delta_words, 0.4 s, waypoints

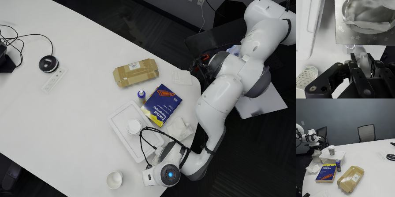R 46 958 -144, -9 99 -13, 83 1 -56, 25. Camera 1096, 0 96 28, 100 0 0

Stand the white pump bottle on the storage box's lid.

R left 25 up 123 away 10 ccw 11 close 17
